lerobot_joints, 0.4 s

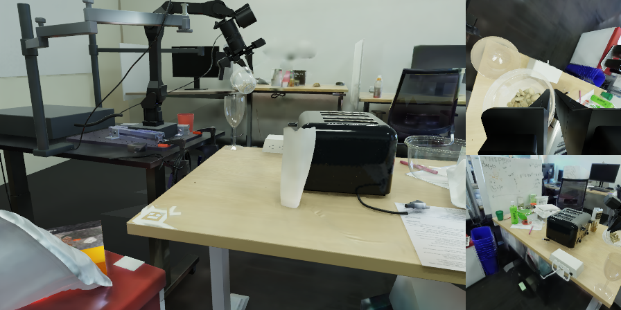R joints 11 91 88 -59 -7 -107, 374 97 302, 42 21 -88, 76 45 47, 4. Camera 783 -1137 338, -35 90 -27, 93 36 0
{"j1.pos": 11.4, "j2.pos": 91.5, "j3.pos": 88.0, "j4.pos": -59.3, "j5.pos": -7.4, "j6.pos": -106.9, "grip.pos": 5}

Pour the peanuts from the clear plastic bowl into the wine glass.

{"j1.pos": 18.1, "j2.pos": 82.4, "j3.pos": 74.1, "j4.pos": -45.7, "j5.pos": -0.4, "j6.pos": -119.0, "grip.pos": 0}
